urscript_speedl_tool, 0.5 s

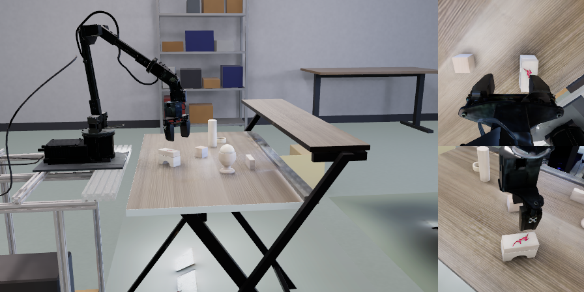R -124 274 1275, 3 100 1, -62 2 -78, 55. Camera 362, 0 24 97, 100 0 0

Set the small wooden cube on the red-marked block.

speedl(in_tool([0.027, -0.156, 0.010, 0.01, 0.01, -0.04]), a=5)
rq_move(0)
